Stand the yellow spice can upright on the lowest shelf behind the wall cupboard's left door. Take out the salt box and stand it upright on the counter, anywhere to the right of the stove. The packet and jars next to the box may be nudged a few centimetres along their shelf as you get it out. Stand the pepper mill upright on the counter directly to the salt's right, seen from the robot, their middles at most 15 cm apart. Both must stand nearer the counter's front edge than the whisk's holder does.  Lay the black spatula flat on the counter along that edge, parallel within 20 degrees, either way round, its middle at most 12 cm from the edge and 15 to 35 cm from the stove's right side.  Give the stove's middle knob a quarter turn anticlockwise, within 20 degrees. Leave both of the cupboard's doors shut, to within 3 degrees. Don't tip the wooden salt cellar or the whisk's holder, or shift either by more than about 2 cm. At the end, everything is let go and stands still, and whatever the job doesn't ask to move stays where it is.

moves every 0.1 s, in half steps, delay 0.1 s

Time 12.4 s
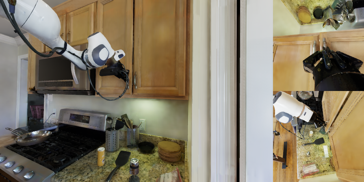C499 R483478444544558568417498555014e397449299

R369500359499516496490
R357500362499516496490
R348500374500514494490
R342500385500514494490
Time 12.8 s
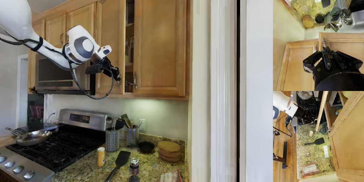C499 R469478428551559563423498564014e385448284

R338500398500514494490
R334500411500514492490
R332500425502514492490
R333500438502514492490
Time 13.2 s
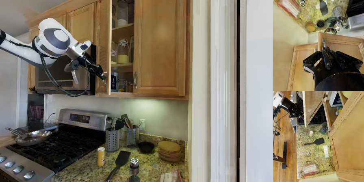C499 R448478415556560557430498572013e370452270

R334500453502514492490
R337502464502512492490
R340502478502512492490
R343502487502512494490
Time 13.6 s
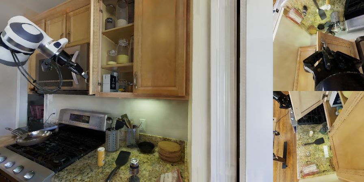C499 R425478408563559551437499578013e358458261

R348502501501514496490
R353502509501516498490
R361502519498518499490
R365502527498518501490
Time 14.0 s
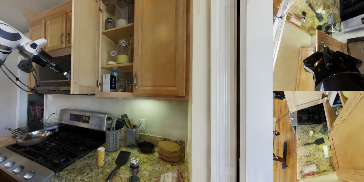C499 R401478409568556547444499583011e351462261

R376502532496518501490
R383504536495518503490
R402504534495516503490
R416504531495512503490
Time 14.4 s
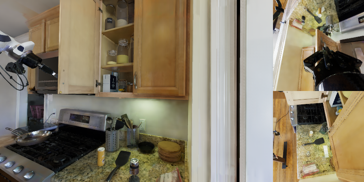C499 R382478415572556541451499587010e346462270

R445504517495508503490
R467504507495502503490
R482504499
R487504494
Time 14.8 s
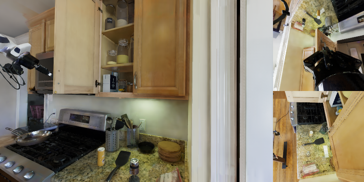C499 R375478419574556537456499590010e345462277

R490504493
R490504493
R492504493
R492504493
R490504491496498499519
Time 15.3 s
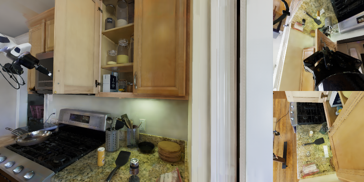C499 R375478419573557537456499590010e345461278

R488504490496498499519
R488504490496498499519
R492502493498498499510
R473502484
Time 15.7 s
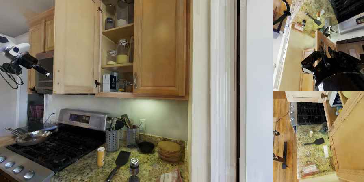C499 R373478418573558537456499590028e345461277

R452502471
R436506454
R430510442501496498500
R471534421499488502500
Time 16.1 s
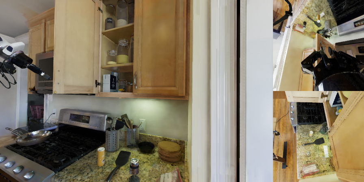C499 R366479415572559536455500589029e345462275

R514558404498482506500
R564586390493476510500
R594604388492470514500
R611624408486466521533
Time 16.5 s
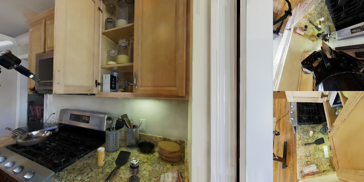C499 R364486402566564539448501585029e348464261

R618638426482462526533
R618648460474462532531
R617654486468460537521
R612656510466462538512
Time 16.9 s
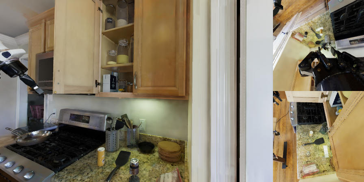C499 R380504391550577539435504576054e360464248

R605656525465462540500
R600656536466464536500
R598654542469466533500
R597650545476470526500
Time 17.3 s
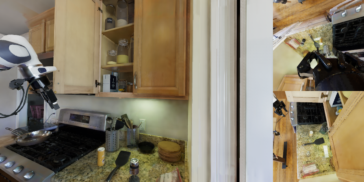C499 R397524393528591529423504564062e371456255

R598648550479472523500
R599644552482474518500
R603640555485476514500
R608634559489478509500
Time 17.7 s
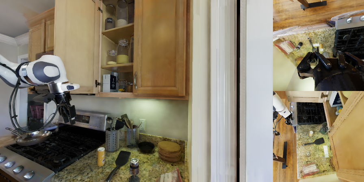C499 R413545399515597520416502553062e381449273

R615630563491480508500
R619630564492480506500
R622630567493480504500
R622630567494482505500
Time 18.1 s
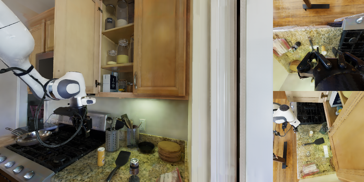C499 R429563406508599514411501545062e391448294

R624630568495482503500
R624630568495482503500
R626630567495482503500
R622626565495482503500
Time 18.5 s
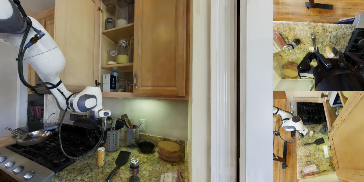C499 R445581413504599510407500538062e402454316

R619622564496482501500
R602604557498484501500
R583584550498486499500
R554552535500490500500
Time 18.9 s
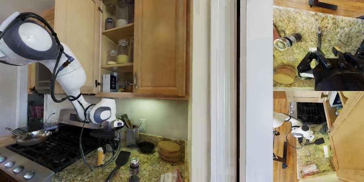C499 R460597419502600506405499532062e412464331

R529526523501494498500
R513506512
R505496504
R502494499
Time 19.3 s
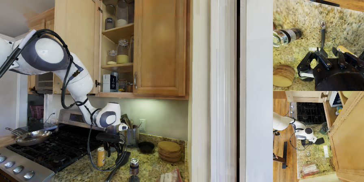C499 R466604424501600506404499529062e417470337

R501496496
R500498494
R500498494
R500498494
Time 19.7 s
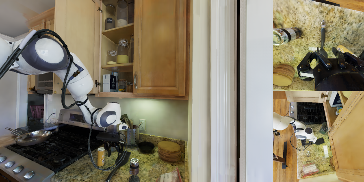C499 R466603425501600506404500528062e417470337

R500498494
R500498494
R500498494
R502498494
R501498496
R501498496
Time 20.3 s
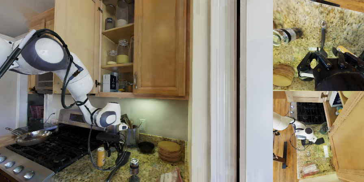C499 R466603424501600506404500528062e417470337

hold
hold
hold
hold
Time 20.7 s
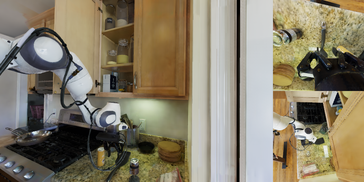C499 R466603424502600506404500528062e417470336

hold
hold
R503526505498500501484
R504552507493500502484
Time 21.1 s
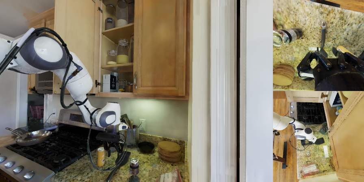C499 R466603424502600506404500528062e417470336

R505578510491502503486
R508592515491502503500
R512590522491502502500
R514580525494502500500
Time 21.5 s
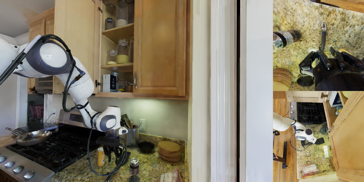C499 R465611422500600503404499528046e419474340

R514566525
R512554524
R513544520
R511532520498504499500
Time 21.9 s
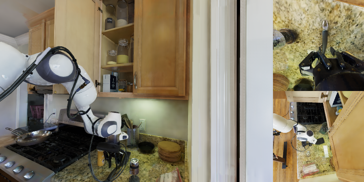C499 R466620423499600501404499527046e421479344

R509530517
R509528517
R508530515
R508532515
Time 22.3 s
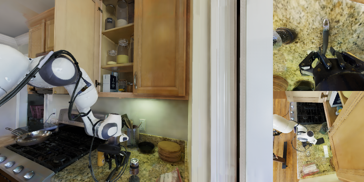C499 R466622424499600501404499527046e421481345

R508532515
R508526515
R508522515
R508516515
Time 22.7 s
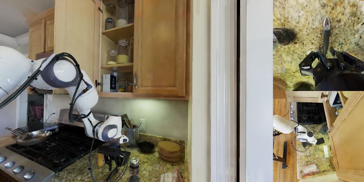C499 R466625423499600500404499527046e422483346

R508514515
R506514514498504499460
R506514514498504499460
R505514512498504499460
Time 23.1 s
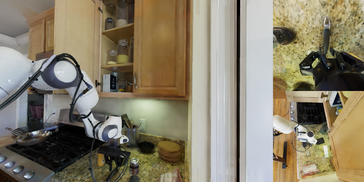C499 R467625424499600501404499528038e422484347

R502510507498502499467
R501506502498502499476
R499504498498500501478
R499504496498500501478
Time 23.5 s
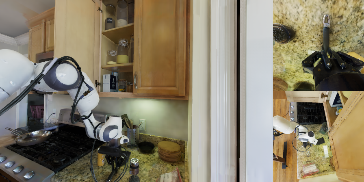C499 R467626426500600501404500529022e423485348

R497504495498500501479
R497504495
R497504495
R497504495
